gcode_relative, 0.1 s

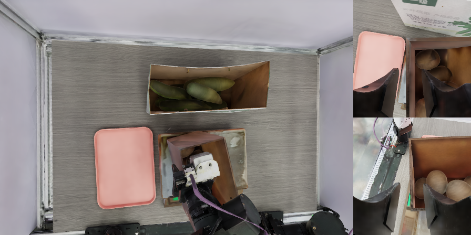R 148 -44 340, -22 92 -34, 98 22 -3, 37. L 324 98 310, 70 20 -68, 22 -97 -6, 37. Camera 455 204 852, -1 -17 -99, 0 -99 17

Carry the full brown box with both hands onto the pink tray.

T1 G91 G1 X0.0 Y0.0 Z0.0 A-0.1 B-0.3 C0.0 S27.2
T2 G91 G1 X0.0 Y0.0 Z0.3 A0.0 B0.0 C0.0 S27.4
